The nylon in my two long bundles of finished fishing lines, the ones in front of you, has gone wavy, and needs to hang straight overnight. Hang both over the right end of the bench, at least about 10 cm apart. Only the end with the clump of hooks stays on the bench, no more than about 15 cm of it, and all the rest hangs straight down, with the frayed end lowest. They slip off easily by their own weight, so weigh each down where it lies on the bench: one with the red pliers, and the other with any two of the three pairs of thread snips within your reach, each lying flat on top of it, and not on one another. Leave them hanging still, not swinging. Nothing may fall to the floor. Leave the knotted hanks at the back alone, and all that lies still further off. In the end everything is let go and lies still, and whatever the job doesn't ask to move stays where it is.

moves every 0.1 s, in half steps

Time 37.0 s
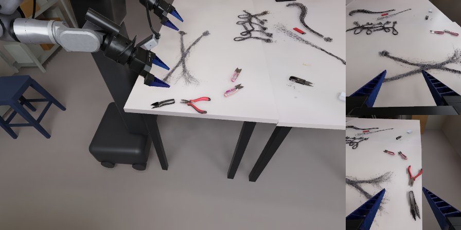C550 R487612391580560502502500400104e370546388 L501614500577560478474499404104e388547531

R507506520494486506460 L501504512500512500460
R512510542489472513460 L503508526498522498460
R518508551487464513460 L506512538500528498472
R518508551487464513467 L504514536502528498491
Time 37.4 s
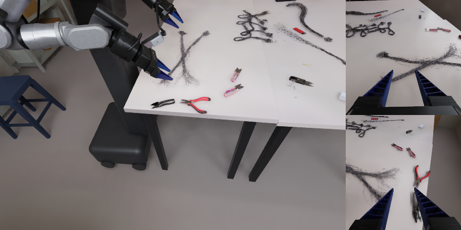C550 R488615398573568511521493402052e376551382 L502615504573559465459497409064e397541549

R518508551487466515479 L504514536502528498500
R518508553487466515492 L503514534500526498500
R520508553487464513500 L501514534500526498500
R518508551487464513500 L499516532500528500500
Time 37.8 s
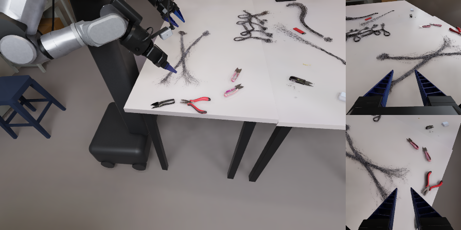C550 R492617408561577520545488412038e389560374 L502617511566557451442498418063e415529568

R516512549487466515500 L501516534500528500500
R518512549487466515500 L501516534500528498500
R518510549487466515500 L499516534500528498500
R520508551489466513500 L500516536502528500500
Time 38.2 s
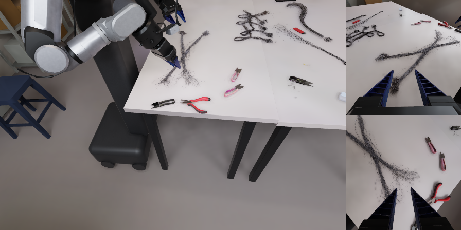C550 R494620418546585525566486427038e408568372 L502619517556555438427497432063e436520576

R518510553489466513500 L504514536502528500500
R518512551487466515500 L504514536502528498500
R518510553487464515500 L504516536500526498500
R518510551487466515500 L506516536500526498500
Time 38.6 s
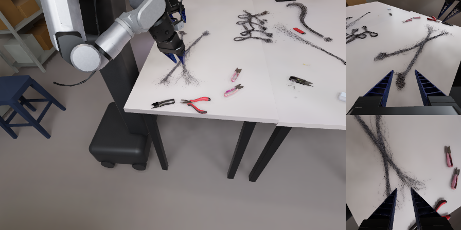C550 R497622428530592526584488447038e428572374 L502622523543555428415498448063e447521575

R516514549487466515500 L505518534500526498500
R516518547487466515500e603488516 L505520530500526498500
R514522539489468515500e595480510 L505524526500524498500
R513522527488474511500 L507522520500520496500
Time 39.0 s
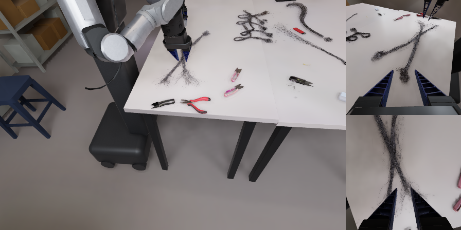C550 R500626436515596524595493468038e446570378 L502626528529553421407499464063e453527573

R509520520490480508500 L507518516502516498500
R503510518496488506500e542482500 L504510510502508500500
R503508512496490504500e544480492 L504508508500508498500
R506512504492488502500 L498510504498510500500
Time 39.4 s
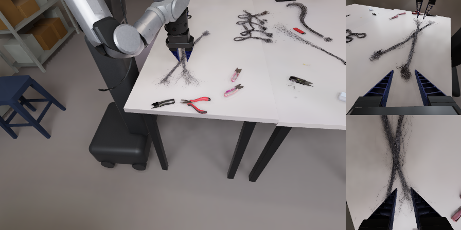C550 R501628440509597521597496478038e455567380 L503628530523553419404499472063e456532571

R504512506494490504500 L502510506500508500500
R502510510496492504500 L504508506500506500500
R502508510496492504500e534480499 L502508506500506500500
R500508510498492504500e538478494 L502508506
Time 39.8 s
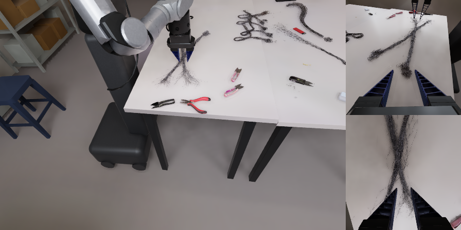C550 R501630442504598520599499484038e460565381 L503630531520553418403499476063e458536568

R506508500496492502500 L502506504500504498500
R504508502496494502500 L500506502500506498500
R502504504 L500504502
R498502506e512492499
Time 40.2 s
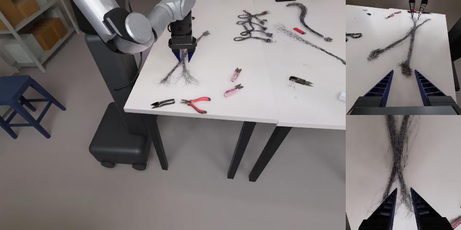C550 R502631442503598518599500487038e463563381 L503631532518553417402500479063e459538567

Re510492498
R502500494
R502500494
R502500496
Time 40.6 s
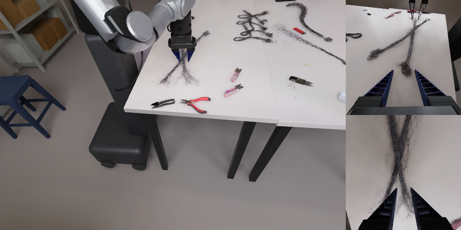C550 R501631443502598518599500487038e464562381 L503631532518553417402500479063e459538567

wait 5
R500504498498498500500 L500502496
R500508498 L500506494500498500500
R498508500496498500500 L500508492
R498508502e516488501 L500508492500496502500
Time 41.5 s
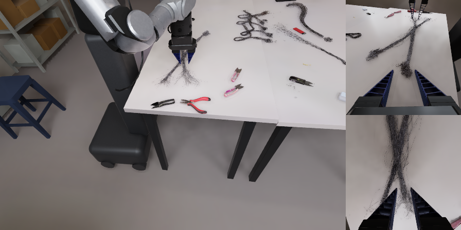C550 R501633442502599516599500488038e465562381 L503632531519553417402500478063e459538567

R498508506498498502500e520486501 L500508492
R502508498496498500500 L498506490500496500500
R502508498496498500500 L500506492
R498508502 L498506492498496500500
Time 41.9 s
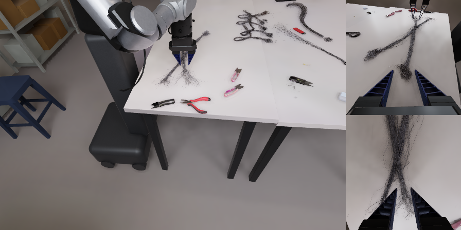C550 R502635441502599513599500489038e467560381 L503633529520553418403500476063e458539567

R498506506498498500500 L502506494
R498506508e514492505 L500508494500496500500
R498506508498496500500e516490505 L500508494
R500508500 L498508492500496502500
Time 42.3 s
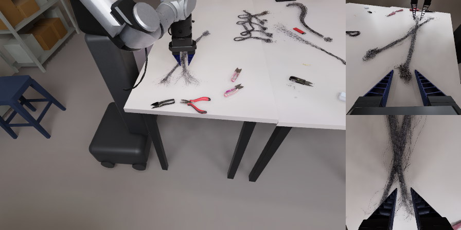C550 R501636441501599512600500490038e469559382 L503635528522553418403500474063e457539567

R498508500496498500500 L500506492
R498510502 L500508494
R498510508 L500510496500496500500
R498510508 L500510500
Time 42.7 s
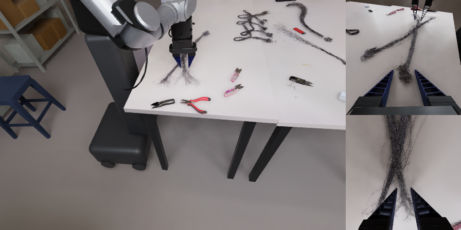C550 R502638440501600510600500490038e469559382 L503636526523553419404500473063e457540566

R496510510e506496504 L500510500
R496510508e506496504 L500512500
R500500500 L500500500
R500500500 L500500500
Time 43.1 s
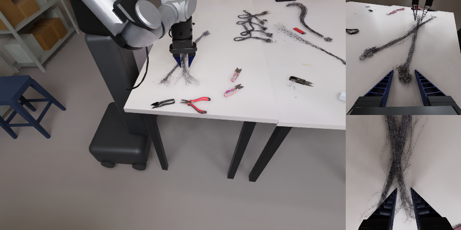C550 R502638441501599511600500491038e470558382 L503638526523553419404500472063e457542566

hold
hold
R498500502500500500462 L500500502500500500460
R498500502500500500462 L500500502500500500460
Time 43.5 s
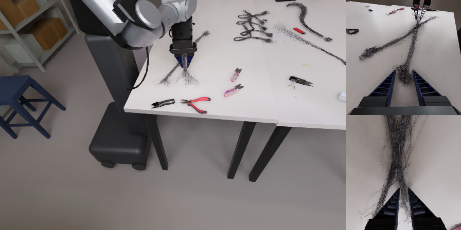C550 R502638441501599510600500491022e470558382 L503638526523553419404500472041e457541566

R498500502500500500476 L500500500500500500460
R498500502500500500482 L500500500498500500468
R498500502500500500482 L500500500498500500468
R498500502500500500482 L502500500500500500468
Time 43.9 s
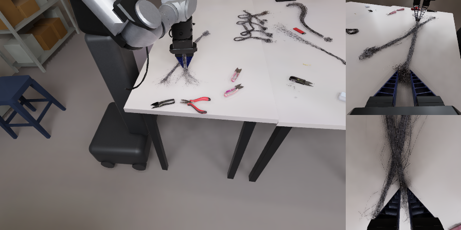C550 R502638441501599510600500490019e470558382 L502638526523553418404499472033e457542566

L502500500
hold
hold
hold
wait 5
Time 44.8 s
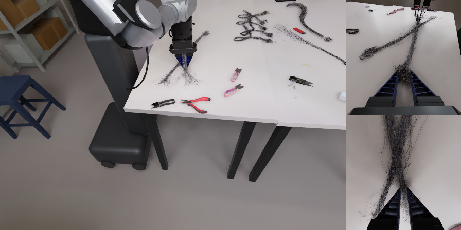C550 R502638441501599510600500490019e470558382 L503638526523553418404500472033e457542566

R497474488502502500506 L493490482500502500506
R493448474502504498500 L488480464
R500434458502508496500 L484472455498504500500
R501458474 L489480470
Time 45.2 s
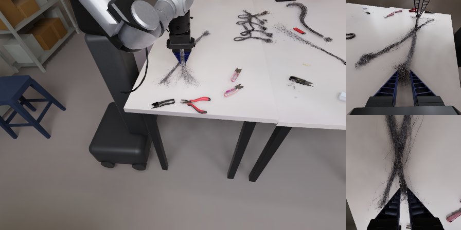C550 R500630437502599512599499488019e469556376 L501634520522553418403500474033e455536569

R501462470502504498500 L487480469
R492452456502506498500 L482476459502504500500
R496444448502508496500e501460436 L478470447500506500500
R490448448502508496500e499454432 L478470445498506500500
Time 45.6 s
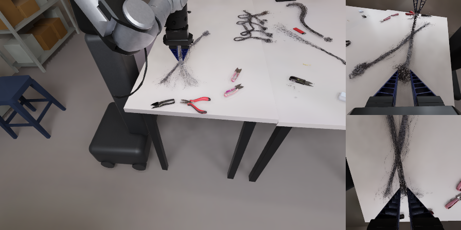C550 R497621430503599514599499483019e468552367 L498630512520554418403500477033e454531571

R491450440502506496500 L471472441498506502500
R487452440502506496500 L473472439498508500500
R487458437502508496500 L469470439500508500500
R483462437502508496500e469450431 L467472437500508500500
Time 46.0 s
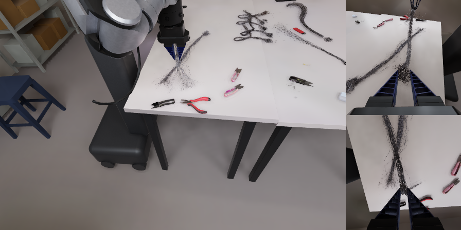C550 R493612419505599515598498478019e463545354 L493624500516554417402501482033e454527573

R483462435502510496500e467442429 L465472435498508502500
R492474458 L478482459
R490476458502504498500 L482480461500504500500
R484470445502506498500 L476478449502506500500
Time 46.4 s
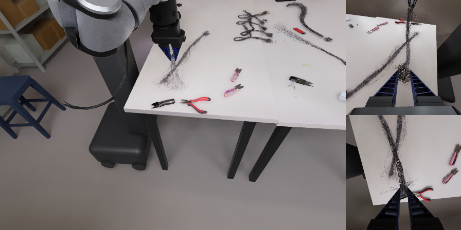C550 R490607409507598517597498474019e457537344 L488621490512554417401500485033e455525573

R483466431502508496500 L467472433498508500500
R490478460 L480482459498506500500
R486482457500506498500 L480486461498506500500
R478480445502506498500 L478486447500506500500
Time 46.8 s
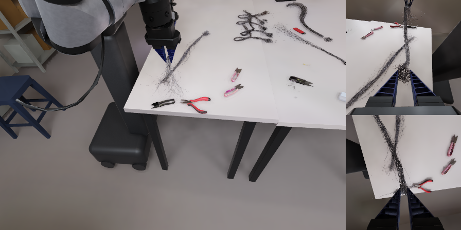C550 R486602400508598519595497470019e447527336 L484618481509554416401500490033e457525573

R475478429500508496500 L469480433500508500500
R471482431500508496500 L471484433498508500500
R467486431500508498500 L471488433498508500500
R463490430500508498500 L471490433500508500500
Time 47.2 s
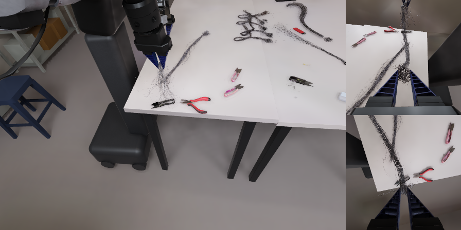C550 R479599387511597520594496465019e434509330 L478615468505554416400500495033e462528570

R463494430500508498500 L471492435500508500500
R461496432500506498500 L471494435498508500500
R461496432500506498500 L471494437498506500500
R472498455 L482494463
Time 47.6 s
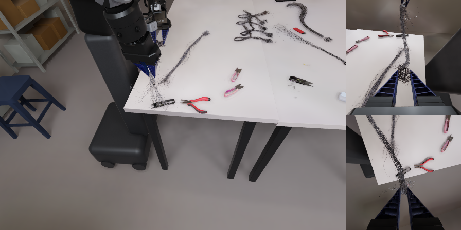C550 R472599376514597521592495461019e428483333 L473614455501553415400501499033e469533565

R470508455498506500500 L482500465500504502500
R464516452502506498500 L480510455500506502500
R460516446 L478506453500506500500
R462530460500504498500 L483518469500504500500
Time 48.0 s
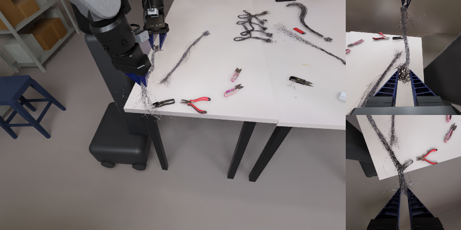C550 R465602368516596522590495458019e428475337 L470616447498553415400500502033e474538560

R461544470 L483524473500504500500
R461540482502502498500 L487524483
R472544491 L492526490
R474558497502500496500 L494532496500502500500
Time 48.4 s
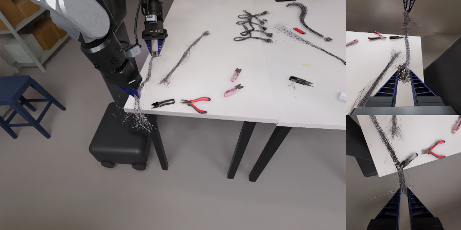C550 R459610365518596523590494457019e426480334 L468620444497553415400500504033e474543557

R472564501504500496500 L494536498
R474566501 L496534498
R480568499502500496500 L496530496
R480568499 L496528496
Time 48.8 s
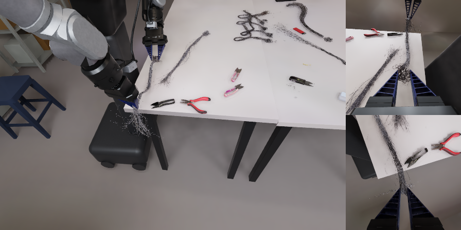C550 R453625366521595525590492457019e423495330 L466627443496553415400500505033e472548555

R486540497 L498518498
R492542496502500498500 L498514496500502500500
R496560496 L498516492
R492566498500500496500 L496518492
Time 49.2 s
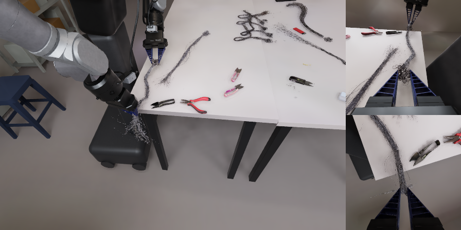C550 R450636366522594527590492456019e420506329 L466631442495553415400500506033e471550553

R496542496 L496512496
R500534494 L496508494
R506534494 L498506492
R506534498502500498500 L498506494
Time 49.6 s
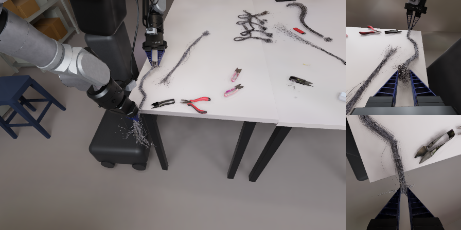C550 R449643366522594527590491456020e419514330 L465632441495553415400500506033e471552552

R506528496 L498506496500502500500
R506522496 L498504496
R506516498 L498502496
R506514498 L496502498
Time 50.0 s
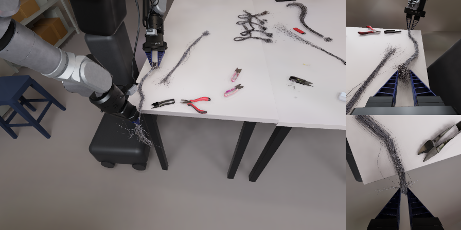C550 R449648366523594527589491456019e418518330 L465633440494553415400500507033e471552551

R506512498 L498502498
R508510498 L498502498
R506510498 L498502498
R506510498 L496502498
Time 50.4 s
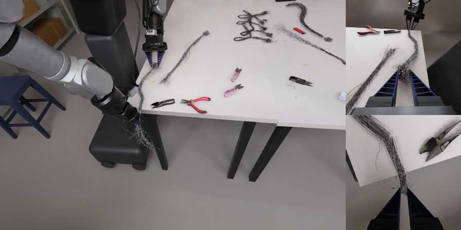C550 R449651366523593528589491456018e418521331 L465633439494553415400500507033e471553550

R506508496 L498502500
R506504494 L498502500
R506500494
R506500496
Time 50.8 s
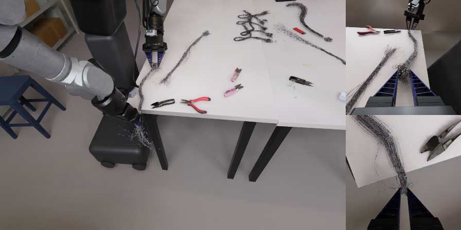C550 R449651366523593528589491456018e418521331 L465634439494553415400500507033e471553550

R506500496
R504500496
R502498498
hold
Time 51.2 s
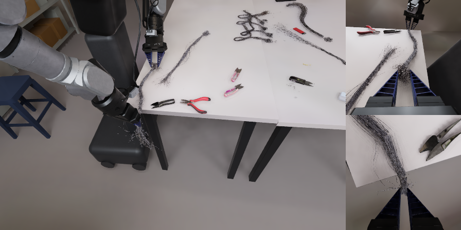C550 R449651366523593527589491456018e418521331 L465634439494553415400500507033e471553550

hold
hold
hold
R500500500500500498518
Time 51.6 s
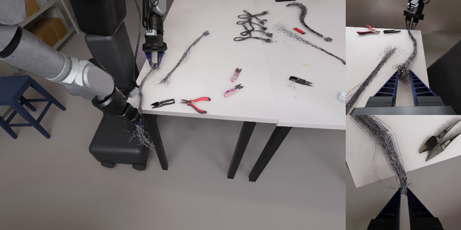C550 R450651366523593527589490456021e418521331 L465634439494553415400500507033e471553550

R500500500500500498518
R500500500500502500512
hold
hold
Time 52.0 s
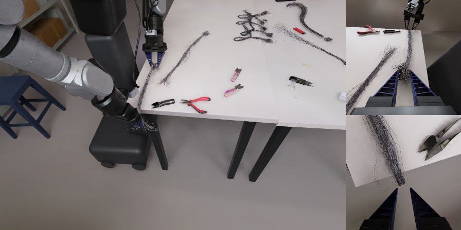C550 R450651365524593527589490456036e418521331 L465634439494553415400500507033e471553550

hold
hold
R502470502502508500500 L497486486
R504440502504518500500 L493474470
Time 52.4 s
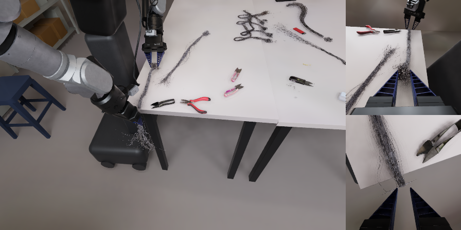C550 R450649367524593528588491453036e417520331 L465633439495554416400500506033e472553550

R502450494500514500500 L495472470
R502458496500518500500 L492478460
R504450496502526500500 L489480442
R504458496502520500500 L490480446
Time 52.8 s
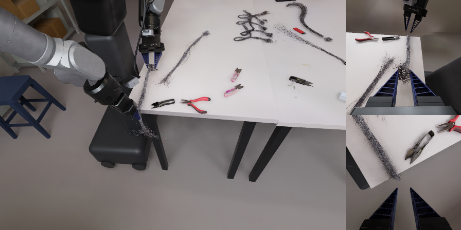C550 R451638366529592525578492439036e413511330 L462628429494553415400500507033e476555543

R508466502502520500500 L492492448
R512466501502524500500 L491502438
R514466503502522500500 L489502436
R518472507502524500500 L491512440
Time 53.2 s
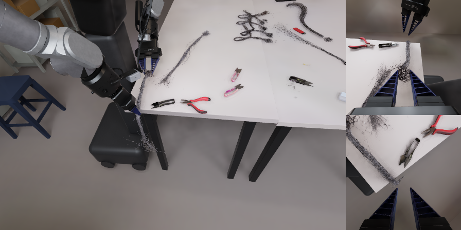C550 R453632367533592521567493426036e412506330 L460628417494553415400500507033e478560533

R527474511502526500500 L491520436
R527478513504522500500 L491520438
R529484519504524500500 L495528442
R533490521502526500500 L495534442
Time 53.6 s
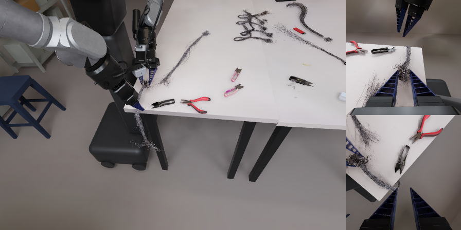C550 R459628370536592516552495415036e412507331 L457633404494553415400500507033e476565521

R535492526504524500500 L496532448
R537498526504526500500 L499524470
R537502528504526498500 L503516488
R533502529504522498500 L504512496
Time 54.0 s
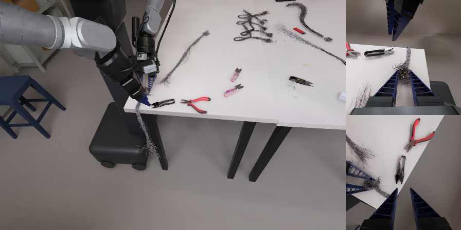C550 R465628375539591512535497406036e410516332 L456637398494553415400500507033e473568515

R519500515502512500500 L502504496
R515500513502510500500
R515504513502512500500
R515504515504512500500
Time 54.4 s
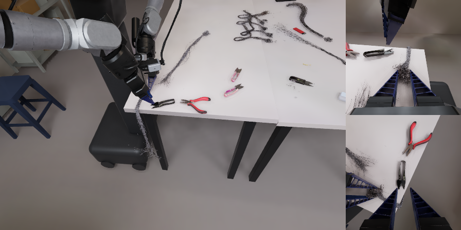C550 R469629378540591510527498404036e409522333 L456637398494553415400500507033e473569514

R513504511502510500500
R510502508500508500500
R510502508502506500500
R508502508502506500500
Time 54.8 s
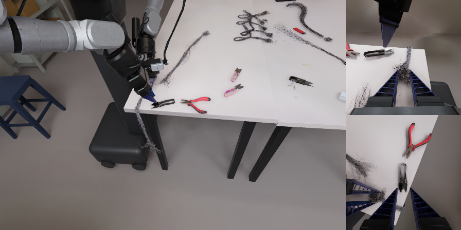C550 R471629380540591508522499402036e409526334 L456637398494553415400500507033e473569514

R508504508500506500500
R508502508500506500500
R506500504
hold
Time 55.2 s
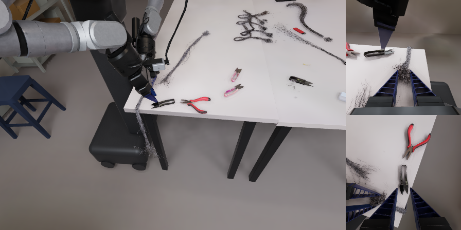C550 R472629380540591507518499402036e409529335 L456637398494553415400500507033e473569514

hold
hold
hold
hold
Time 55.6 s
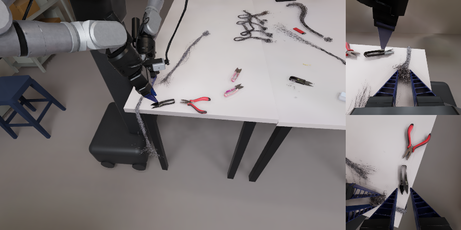C550 R472629381540591507518499402036e409529335 L456637398494553415400500507033e473569514

hold
hold
hold
hold
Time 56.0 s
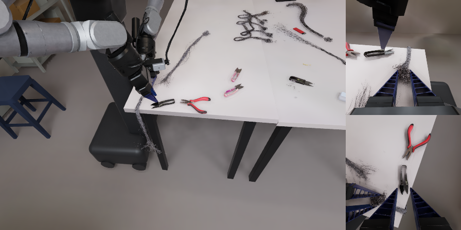C550 R472629381540591507518499402036e409529335 L456637398494553415400500507033e473569514

hold
hold
hold
hold
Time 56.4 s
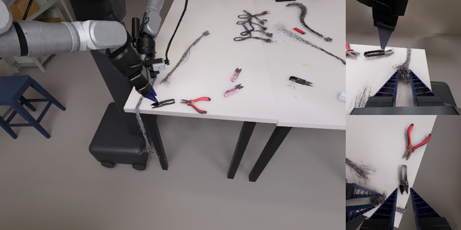C550 R472629381540591507518499402036e409529335 L456637398494553415400500507033e473569514

hold
hold
hold
hold
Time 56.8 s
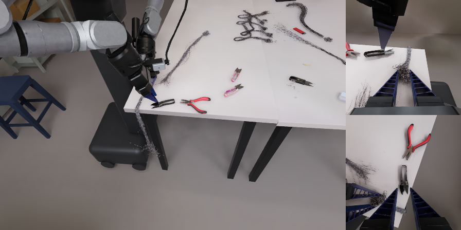C550 R472629381540591507518499402036e409529335 L456637398494553415400500507033e473569514

hold
hold
hold
hold
